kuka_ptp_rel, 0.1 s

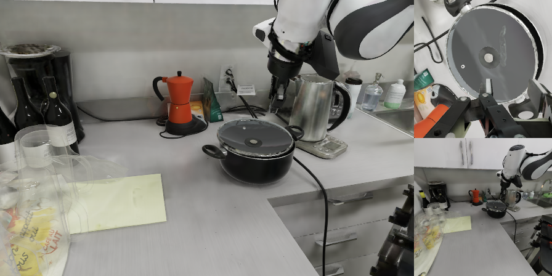R joints -22 4 30 -135 -47 144 13, 554 19 267, 28 -37 -89, -46 76 -46, 47. Camera 256 654 515, 56 -69 -46, -77 -64 2

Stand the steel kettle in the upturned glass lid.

PTP_REL {A1 -1.38, A2 -0.01, A3 -0.47, A4 0.69, A5 5.27, A6 -0.12, A7 -6.00}
GRIP(54.3)
